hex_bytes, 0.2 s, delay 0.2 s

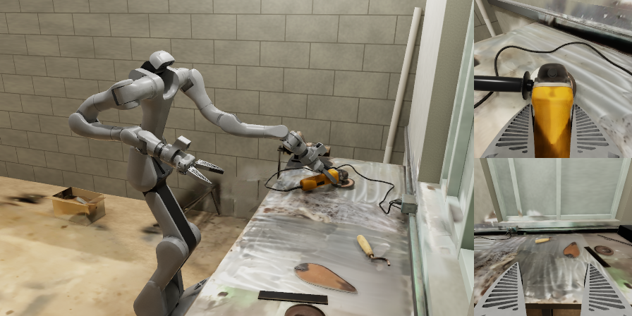R -86 644 1535, 89 35 -30, -33 2 -94, 119. L 492 858 2037, 66 70 27, 37 0 -93, 74. Camera 911, 0 34 94, 100 0 0

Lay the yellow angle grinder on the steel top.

7D88B98AF8157CD7F180D8258037FB80080E7FA42A
